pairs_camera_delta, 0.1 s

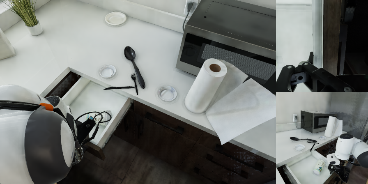R -299 245 908, 0 61 79, -46 70 -54, 88. Camera 799, 0 -58 -81

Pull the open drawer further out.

position x=-2 y=+4 z=-9 rotation rx=+2.0 ry=+0.3 rz=+0.5
